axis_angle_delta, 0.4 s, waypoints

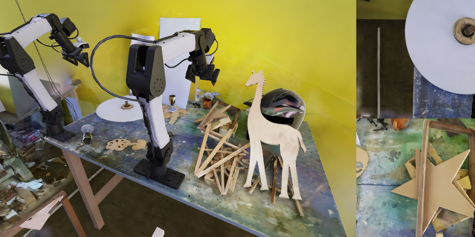R 362 -351 276, 61 1 -79, 2 -100 1, 94. L 274 352 303, 45 0 -89, 0 -100 0, 94. Camera -400 -589 535, 78 38 -50, 44 -90 0

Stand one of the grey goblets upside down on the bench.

right position: 16.5 0.8 -7.1; rotation: 0.04 -1.00 0.07 18.0
